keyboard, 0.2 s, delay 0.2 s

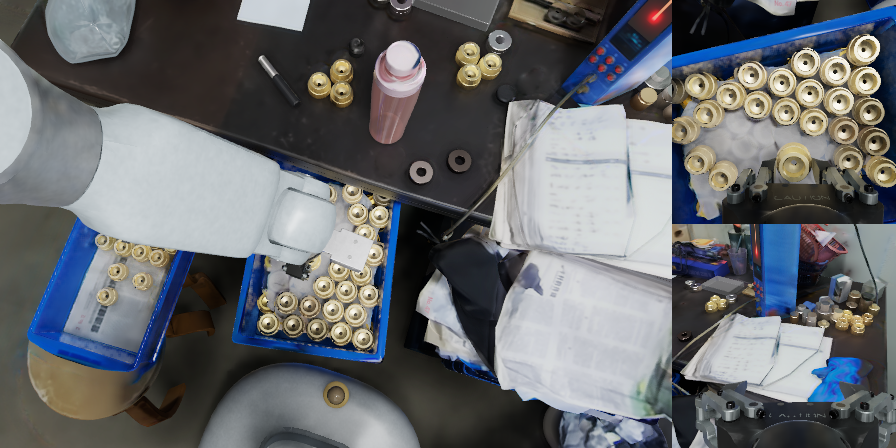R 526 536 -15, -2 59 81, 100 -2 4, 101. L -46 794 130, 0 100 1, -35 1 -94, 40. Camera 1062, 0 97 23, 100 0 0

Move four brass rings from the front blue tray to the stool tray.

L> a57 r3 s10 x8
